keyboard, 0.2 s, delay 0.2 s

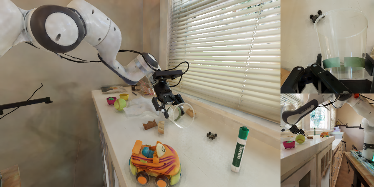R 144 247 526, 29 58 -76, -94 0 -35, 72. Camera 281, 0 28 96, 100 1 0

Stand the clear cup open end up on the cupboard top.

> x1
